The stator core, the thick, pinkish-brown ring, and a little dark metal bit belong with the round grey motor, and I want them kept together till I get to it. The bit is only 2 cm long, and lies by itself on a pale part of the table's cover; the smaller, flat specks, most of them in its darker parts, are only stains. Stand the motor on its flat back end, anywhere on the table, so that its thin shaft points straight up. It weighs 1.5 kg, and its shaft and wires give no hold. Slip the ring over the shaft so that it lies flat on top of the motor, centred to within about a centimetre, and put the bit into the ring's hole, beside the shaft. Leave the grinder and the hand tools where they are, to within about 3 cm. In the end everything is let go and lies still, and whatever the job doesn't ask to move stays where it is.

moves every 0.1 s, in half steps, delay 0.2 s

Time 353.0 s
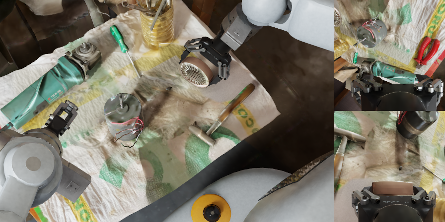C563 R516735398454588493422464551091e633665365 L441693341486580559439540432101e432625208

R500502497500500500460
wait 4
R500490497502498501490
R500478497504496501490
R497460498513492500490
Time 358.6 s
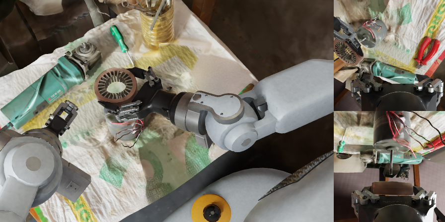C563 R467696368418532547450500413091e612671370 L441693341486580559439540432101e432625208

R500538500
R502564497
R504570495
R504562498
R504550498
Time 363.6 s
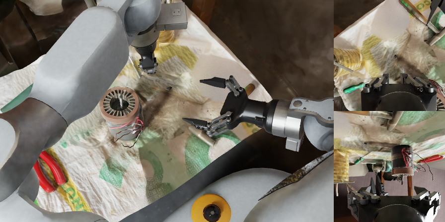C563 R514700363412531537461499408101e657638361 L492712387510598517513515402027e444632294

R542500511 L511530506494488491500e510498513
R538498509 L505534504490486493500
R540500510500498497500 L505536504490486493500
R532502507 L507530500493490492500
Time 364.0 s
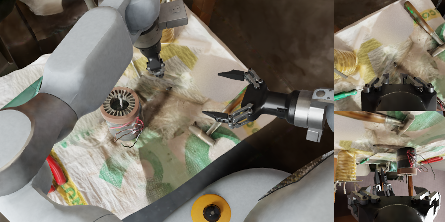C563 R523699366412531536462500407101e663627357 L496718389516598513523509403027e447635297

R522502507 L504520501496494495500
R513506502 L503516502496494495500
R507506500 L503514502496494495500e504494505
R503506500 L502514501496494495500e501490506
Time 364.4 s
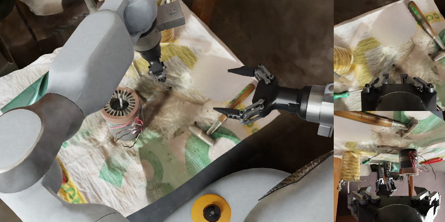C563 R527699367412531535463500407101e665621355 L497723389520598510528504404027e449638299

R504506501 L496512499498496499500
R504504501 L497512500498496499500
R503504500 L500514500497496498500
L500512500497494498500
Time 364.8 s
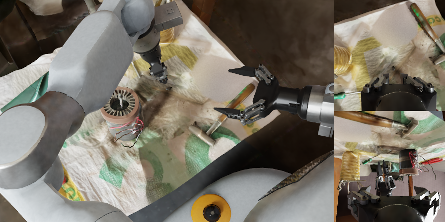C563 R527699367412532535463500407101e665621355 L498725390523597509531501405027e450637300

L501506498
hold
hold
hold
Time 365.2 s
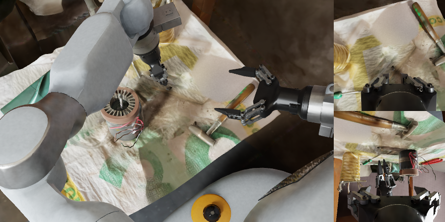C563 R527699367412532535463500407101e665621355 L498727389523597508533500406027e451639300

L503518502502498494500
L505536504504498488500
L502546501504496488500
L499538502502496491500
L503530502500498493500
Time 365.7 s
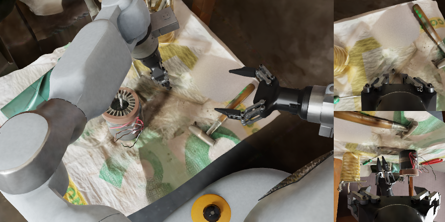C563 R527699367412532535463500407101e665621355 L499732390529595511535500406027e451643298

L502522504501498496500
L504518501
L506514502
L505512504
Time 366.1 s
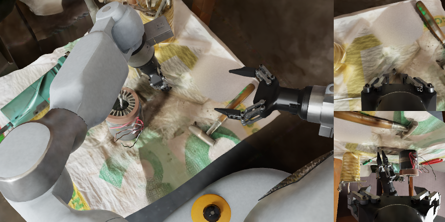C563 R527699367412532535463500407101e665621355 L499737390532594511536499407027e452647297

L503512502501500498500
L502512501
L500512500
L500510503
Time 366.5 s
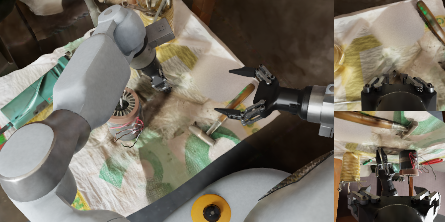C563 R527699367412532535463500407101e665621355 L501739391533594512535499407027e453648298

L502506501500500500473
L501506498500500500473
L500506497500500500483
L498504499500500500493e497492500
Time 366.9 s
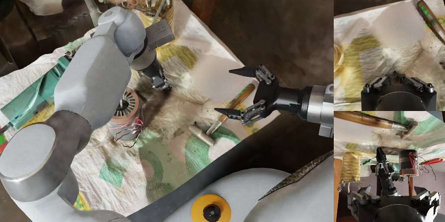C563 R527699367412532535463500407101e665621355 L501740391533594512536499407008e453648298

L498504499500500500493e497492500
L492504497500500503493
L494504498
L494504498
